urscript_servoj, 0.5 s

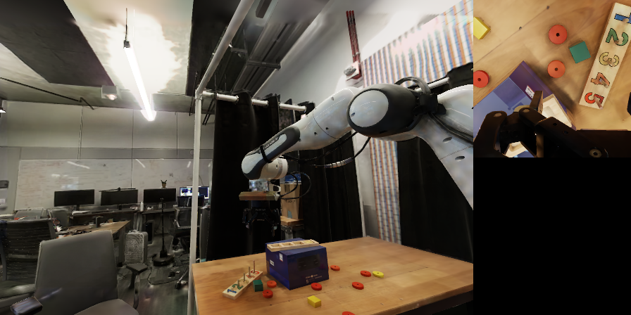R joints 10 17 -2 -96 2 112 50, 634 102 187, -2 4 -100, 69 73 1, 83. Camera -63 498 392, 91 -40 14, -39 -92 -4
servoj([0.1766, 0.2929, -0.0334, -1.6699, 0.0418, 1.9567, 0.8723])
rq_move(0)

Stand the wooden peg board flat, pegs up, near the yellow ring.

servoj([0.2024, 0.5662, -0.0207, -1.3802, -0.0020, 1.9515, 1.1934])
